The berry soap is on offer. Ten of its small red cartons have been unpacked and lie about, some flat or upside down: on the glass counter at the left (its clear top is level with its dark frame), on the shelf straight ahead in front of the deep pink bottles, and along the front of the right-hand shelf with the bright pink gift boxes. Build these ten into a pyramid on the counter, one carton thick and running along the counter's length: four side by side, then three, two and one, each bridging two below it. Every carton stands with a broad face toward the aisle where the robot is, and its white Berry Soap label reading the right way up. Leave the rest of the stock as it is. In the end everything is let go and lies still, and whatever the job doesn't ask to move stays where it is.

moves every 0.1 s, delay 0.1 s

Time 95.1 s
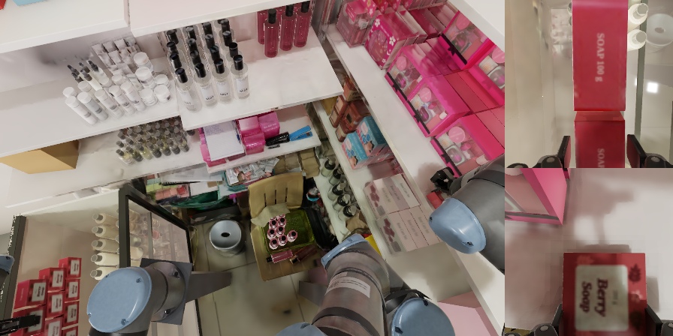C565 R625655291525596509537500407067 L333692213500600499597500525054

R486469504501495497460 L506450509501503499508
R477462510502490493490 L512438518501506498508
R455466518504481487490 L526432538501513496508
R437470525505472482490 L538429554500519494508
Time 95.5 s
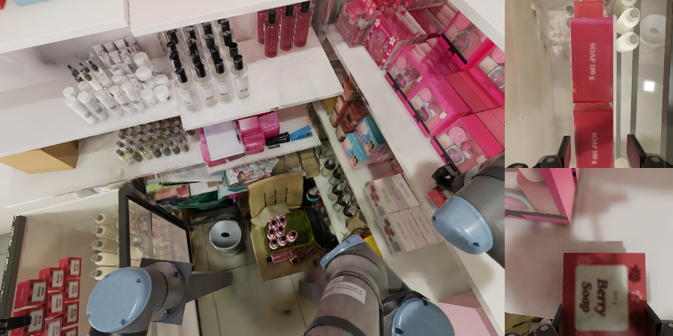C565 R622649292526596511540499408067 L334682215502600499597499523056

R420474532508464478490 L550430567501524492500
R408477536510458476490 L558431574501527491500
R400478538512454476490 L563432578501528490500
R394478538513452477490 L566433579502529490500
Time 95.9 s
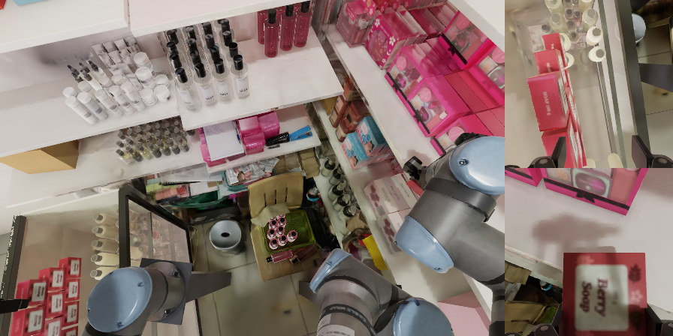C565 R604643299537590525563495423067 L345665230508600499600492505062

R390478536514451477490 L568434579502530490500
R388478533515450478490 L570435579502530490500
R386478530515450478490 L572436578502531491500
R385477527515450478490 L573436578502531491500
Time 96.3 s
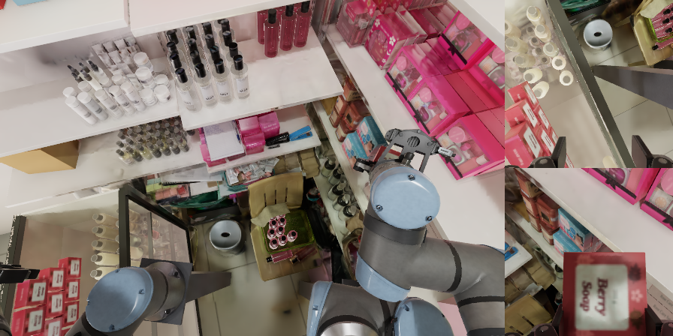C565 R579637309538578550588487454067 L360650250516599498597484480062

R383477524515451478490 L574436577502531492500
R383477522516452478490 L575435576503531493500
R382477520516454478490 L576435575503530493500
R382478518516455477490 L577435574503530494500
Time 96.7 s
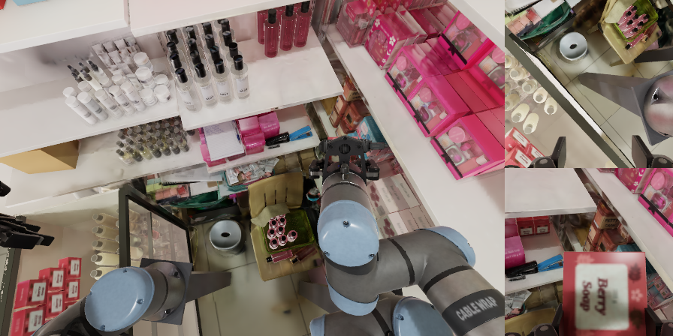C565 R551632316525564573596473490067 L377634269522597494587478456062

R381477516517457477490 L578436573503530494500
R381478515518458476490 L578436572504530495500
R381479513519459476490 L580437572504530496500
R381480512520461476490 L581437571504530497500
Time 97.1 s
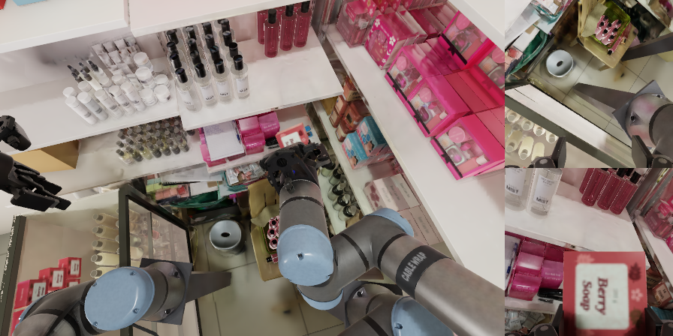C565 R526627320509551585589457517067 L393621285524597492574476437062

R381481511522462476490 L583438570505530497500
R381482511524464476490 L584439570505530498500
R382482509525465476490 L587444568505530498500
R383483508527466476490 L590448568505530499500
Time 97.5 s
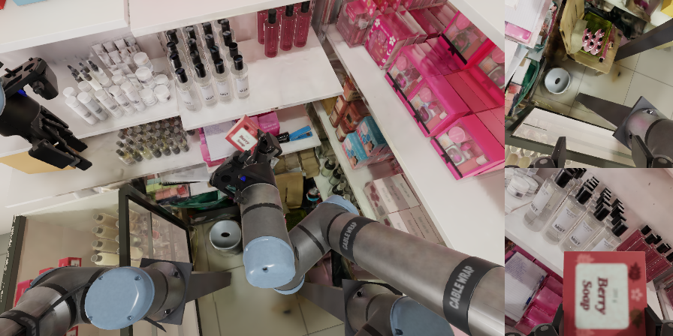C565 R494621323486534593566433535067 L414604305524596489553477418062

R390484506526469478490 L587462560504528499500
R397485505526472480490 L583474553504526499500
R414487503523477483490 L568492538503520500500
R428488502520481487490 L553506526502515500500
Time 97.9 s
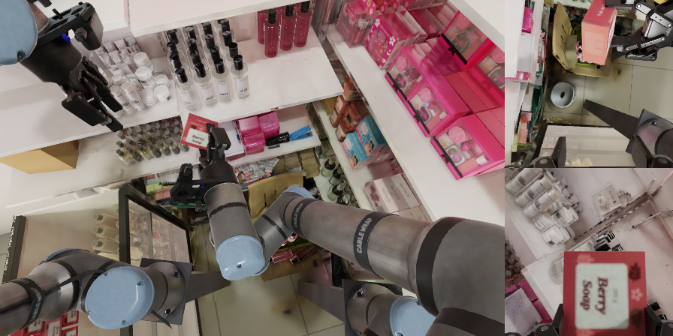C565 R470618325468521592545417534067 L433595319522597487534480408062

R451492501514487491490 L535510515501509500500
R469494500509492495490 L521509508501505500500
R483497500505496497490 L511506503
R491498500502498499490 L505503501
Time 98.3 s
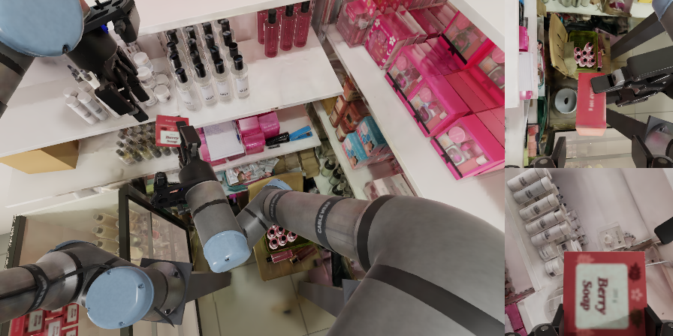C565 R454615326456510589531408526067 L445596325520597486523481404062

R496499500 L502502500
R498499500
hold
hold
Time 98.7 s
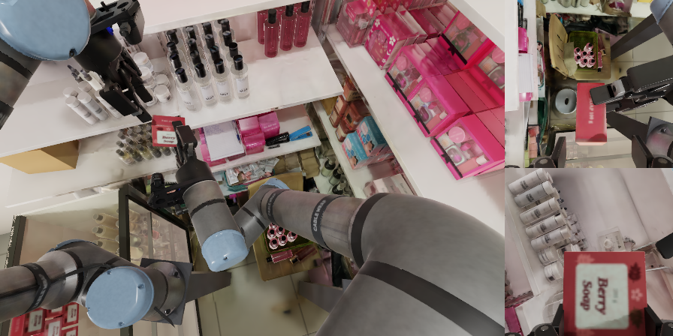C565 R452615326455509589530408525067 L446596326520597486522481404062

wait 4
L502512501
L505525501
L508538500
L510546499
L510545497
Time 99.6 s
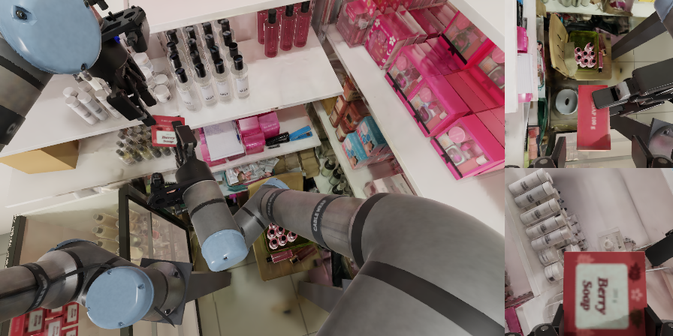C565 R452615326454510589530408525067 L447601326520597486522482404062

L509541496
L507533496
L506527496
L504518497499501500460
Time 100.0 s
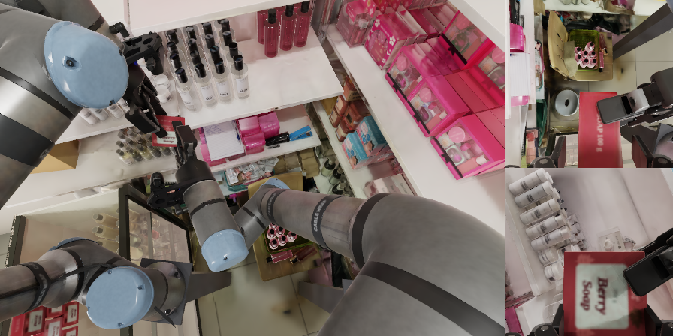C565 R452615326454509589530408525067 L449611325520597486522482404062

L503510498499501500460
L502505499499501500460
L501502500
L501502500500500500460
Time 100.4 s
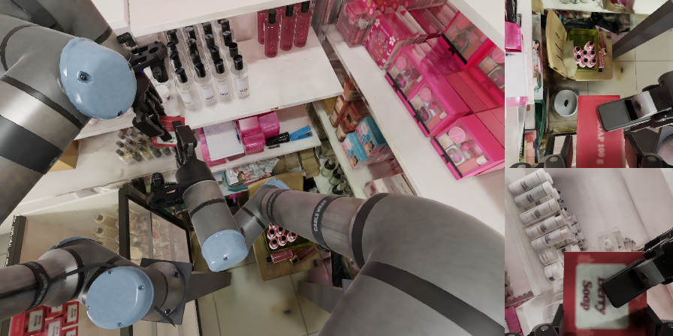C565 R452615326455509589530408525067 L449614324520597486522481404042

L501501500500500500464
L501501500500500500467
L501501500500500500467
R499500499500500500522 L501501499500500500467
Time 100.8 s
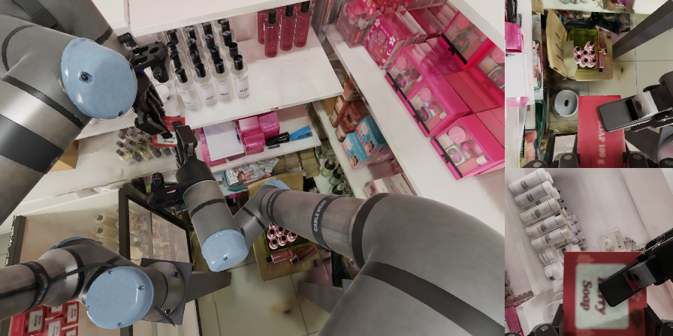C565 R452615326455510589530408525067 L449614325520597486522481404032

R500499499500500500522
R505498488500500500522
R510497477500500500522
R520495458500500500522 L495489501
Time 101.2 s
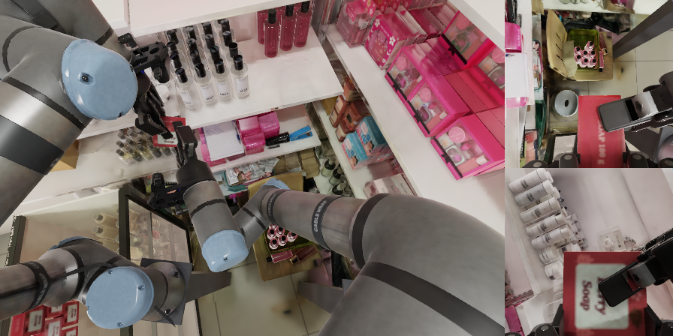C565 R453615325455510589530408525073 L450615324520597486522481404032

R528494443500500500508 L489477502499501500490
R532493434 L473478498499505498490
R535493430 L458483493498508497490
R532494436 L439500479497515494490
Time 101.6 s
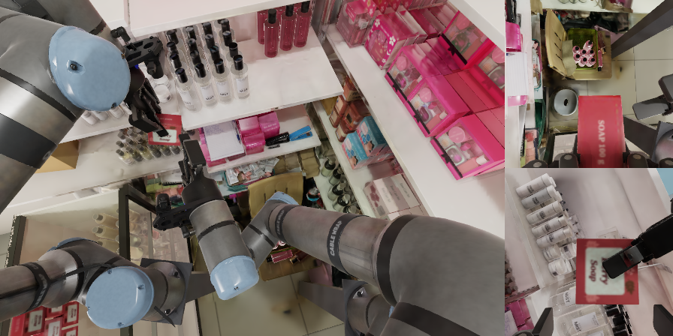C565 R459614313455510589530408525088 L447611324520597485520481404032

R529495443 L425514466497520492490
R521496460 L416526451497525491490
R513498474 L412534438497528490490
R507499486 L411538430498530490490
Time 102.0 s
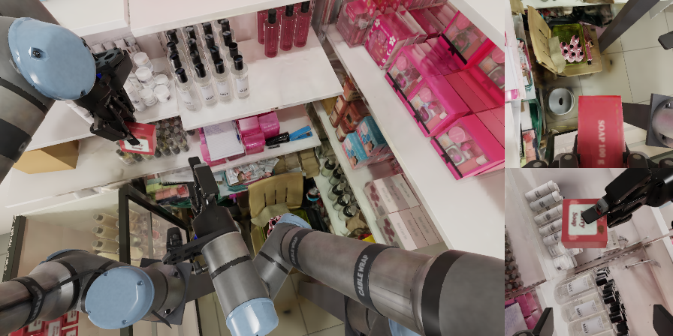C565 R466612300455510589530408525088 L430613317522595479504478403032

R503499493 L412541424498531489490
R502500496 L412543421499532489490
R501500498 L413544420499532489490
L414544419499531489490
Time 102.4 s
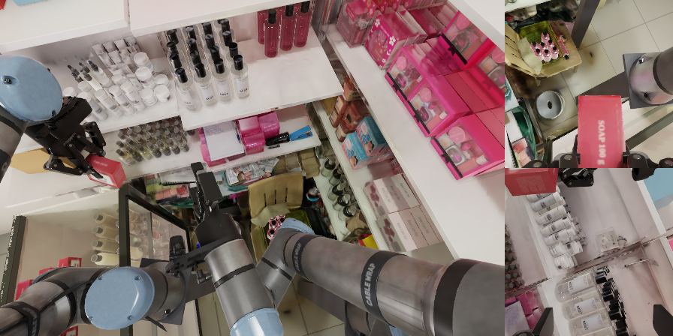C565 R467612297455510589530408525088 L409623300524593472477477405032

L415544418500531489490
L416544417500531489490
L416544416500532489490
L416544416500532489490
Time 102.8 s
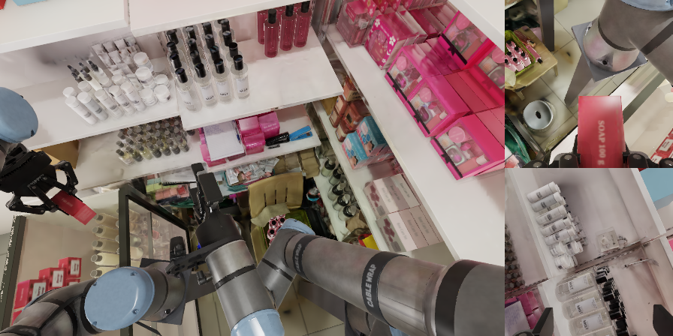C565 R467612297455510589530408525088 L388634281524591465451480415032

L416544415500532489490
L417544414500532489490
L418545414500532489490
L419545413500532489490
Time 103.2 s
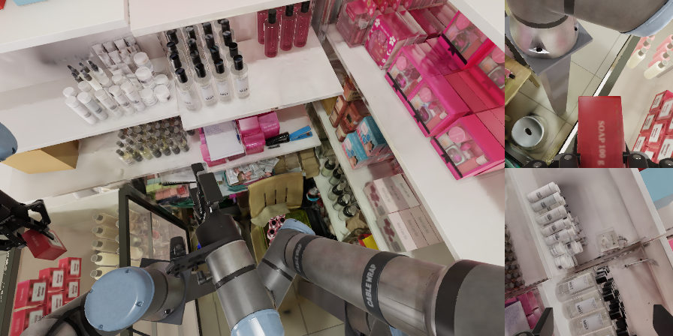C565 R467612297455510589530408525088 L370643264522589460431485429032

L419546413500532489490
L421545414501531490490
L423545416501530490490
L435543427501526492490
